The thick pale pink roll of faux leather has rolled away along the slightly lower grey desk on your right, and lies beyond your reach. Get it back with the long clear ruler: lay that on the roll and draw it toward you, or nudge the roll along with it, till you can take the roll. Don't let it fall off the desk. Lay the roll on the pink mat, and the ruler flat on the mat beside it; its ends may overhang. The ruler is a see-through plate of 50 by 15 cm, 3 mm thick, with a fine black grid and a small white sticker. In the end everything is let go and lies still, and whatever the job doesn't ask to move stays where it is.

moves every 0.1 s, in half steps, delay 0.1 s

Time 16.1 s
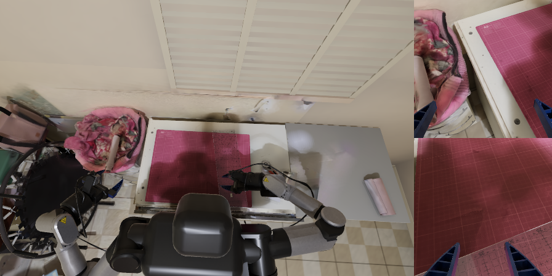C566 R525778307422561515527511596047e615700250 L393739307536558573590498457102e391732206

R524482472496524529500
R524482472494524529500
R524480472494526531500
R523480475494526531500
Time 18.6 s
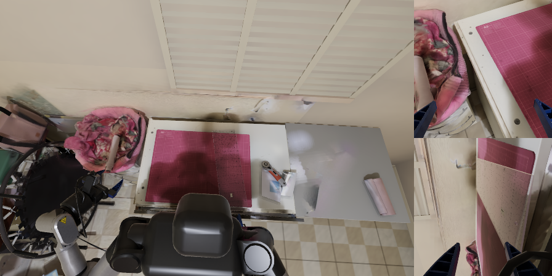C566 R545779265490516598502599484047e575709175 L393739307536558573590498457102e391732206

hold
hold
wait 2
R494510503504500501492
R493520505508500501492
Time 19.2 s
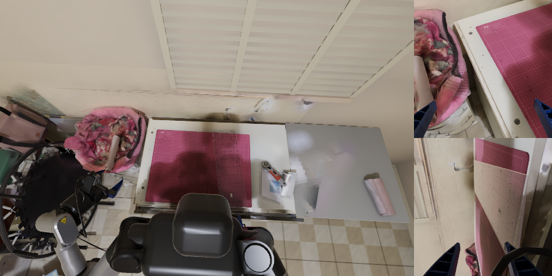C566 R545780265490516598501599484046e575709175 L393739307536558573590498457102e391732206

R491528507510500501495
R491528509510500501500
R491528509510500501500
R491526509508500501493
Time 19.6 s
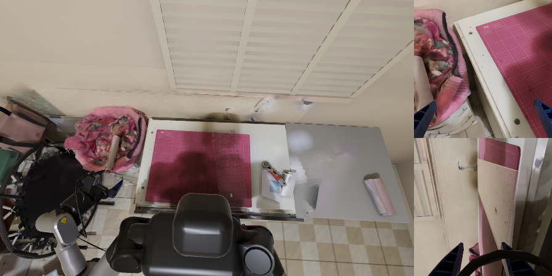C566 R543784266490509599501600491040e572718177 L393739307536558573590498457102e391732206

R491526507508500501493
R493522507508500501495
R493522507506500501500
R493520505506500501500
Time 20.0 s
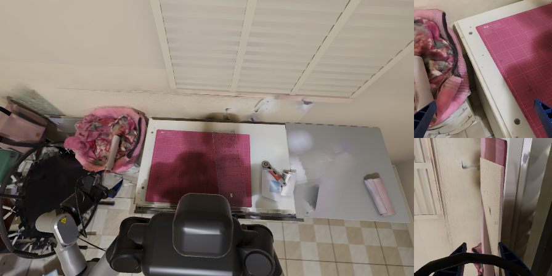C566 R542789267490504599500600496033e570726180 L393739307536558573590498457102e391732206

R493518505506500501500
R495516505506500501500
R496510503
R497506507500500500488
